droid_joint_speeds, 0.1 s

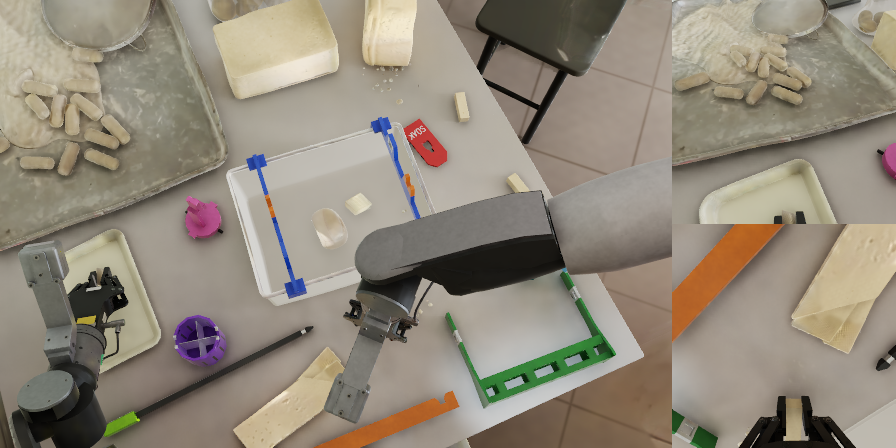R joints 88 35 -116 -109 7 28 60, 315 -86 34, -2 2 -100, 73 69 0, 13. L joints -3 10 -3 -97 3 49 -21, 533 250 35, 75 -15 -65, -20 -98 0, 13. Camera 181 27 968, 30 -12 -94, -38 -93 0

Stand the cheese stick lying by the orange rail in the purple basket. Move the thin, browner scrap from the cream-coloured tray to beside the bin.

[-0.19, 0.29, 0.33, 0.04, 0.37, -0.11, -0.34, 0.85, 0.00, 0.00, 0.00, 0.05, 0.00, -0.02, 0.00, 0.89]
